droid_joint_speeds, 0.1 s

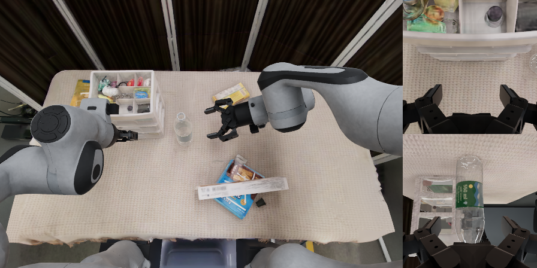R joints -49 29 55 -134 57 128 -5, 461 -17 152, -12 90 -42, -99 -13 0, 85. L joints 2 -26 1 -169 3 159 -48, 386 269 181, 28 2 -96, 5 -100 -1, 80. Camera 150 -12 841, 37 2 -93, 5 -100 0

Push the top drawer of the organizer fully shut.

[0.00, 0.00, 0.00, 0.00, 0.00, 0.00, 0.00, 0.00, 0.01, 0.02, -0.02, 0.02, -0.02, -0.02, 0.00, 0.06]
